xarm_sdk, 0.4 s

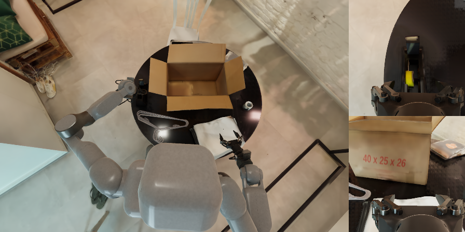R 297 -338 199, 79 21 -57, 26 -96 0, 89. L 587 266 111, 38 -1 -92, 0 -100 1, 89. Camera 63 -25 1251, 30 2 -95, 5 -100 0
right.set_servo_cartesian([297.2, -338.1, 199.4, 179.5, -55.1, 15.6])
right.set_gripper_position(850)
left.set_servo_cartesian([587.4, 265.9, 110.9, 179.3, -22.6, 0.5])
left.set_gripper_position(850)

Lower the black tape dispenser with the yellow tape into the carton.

left.set_servo_cartesian([592.9, 267.2, 107.2, 180.0, -21.1, 0.8])
